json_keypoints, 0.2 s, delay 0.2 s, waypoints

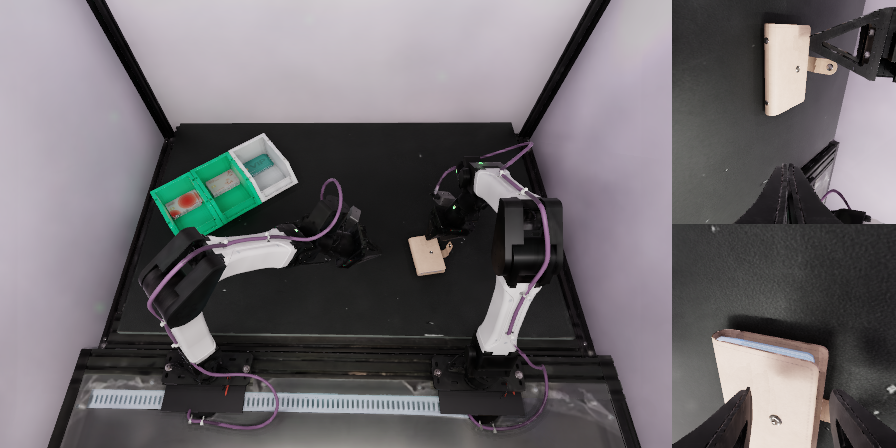R 336 -244 43, -8 34 -94, 16 -92 -35, 40. L 254 -81 114, 14 -81 -57, 11 -56 82, 0. Camera -171 -12 956, 51 3 -86, 2 -100 -2
{"right": {"points": [346.0, -285.1, 155.7, 331.8, -216.3, 54.0, 341.1, -271.2, 32.9]}, "left": {"points": [238.0, 16.3, 182.6, 255.5, -86.3, 122.0, 253.2, -75.0, 105.6]}}

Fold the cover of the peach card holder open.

{"right": {"points": [349.2, -293.6, 160.7, 335.2, -215.1, 66.2, 343.5, -268.1, 39.8]}, "left": {"points": [240.1, -19.2, 164.3, 260.6, -123.6, 107.9, 258.4, -113.0, 91.1]}}
